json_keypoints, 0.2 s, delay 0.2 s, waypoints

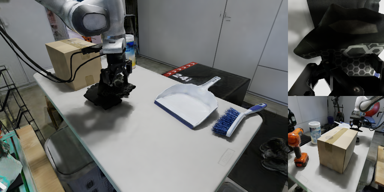R 492 -78 105, 1 2 -100, 100 9 1, 71. Camera 165 -593 434, 57 62 -54, 73 -69 -3
{"arm": {"points": [490.2, -80.6, 224.7, 446.3, -82.4, 104.2, 536.7, -74.5, 105.3]}}

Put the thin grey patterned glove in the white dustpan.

{"arm": {"points": [489.3, -81.7, 233.1, 463.7, -83.8, 113.2, 513.8, -79.9, 113.0]}}
